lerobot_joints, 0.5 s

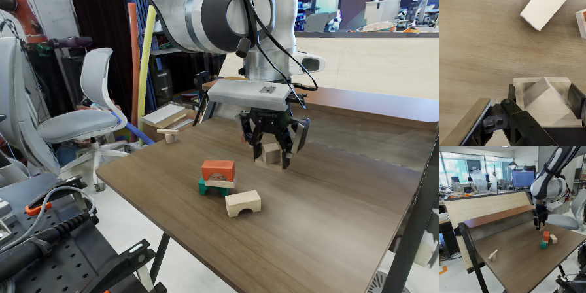R joints -5 43 -5 -101 3 145 -21, 654 -103 62, 1 -2 -100, -18 98 -2, 59. Camera 288 -391 334, 56 69 -45, 74 -66 -9
{"j1.pos": -4.5, "j2.pos": 43.0, "j3.pos": -4.7, "j4.pos": -100.6, "j5.pos": 2.7, "j6.pos": 144.9, "j7.pos": -20.7, "grip.pos": 67}

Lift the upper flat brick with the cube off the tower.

{"j1.pos": -4.3, "j2.pos": 48.2, "j3.pos": -4.7, "j4.pos": -96.2, "j5.pos": 5.3, "j6.pos": 145.0, "j7.pos": -15.4, "grip.pos": 21}
